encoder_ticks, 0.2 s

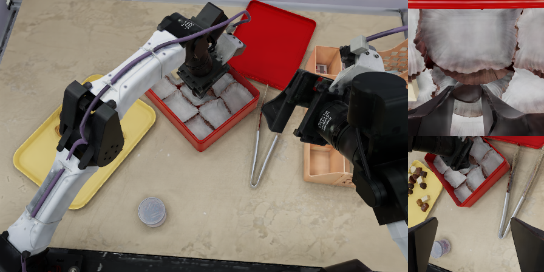R joints 18 57 60 -35 -5 28, 282 -177 263, 76 34 -56, 8 -90 -43, 87. L joints -35 154 147 -65 3 11, 452 -2 24, 20 -20 -96, -71 -71 -1, 33. Camera -3 -43 808, 38 2 -92, 7 -100 1
2254,2700,2729,1646,1993,2370,87,1655,3803,3720,1305,2077,2168,33

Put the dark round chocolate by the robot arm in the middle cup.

2254,2700,2729,1646,1993,2370,87,1655,3790,3695,1326,2079,2168,48
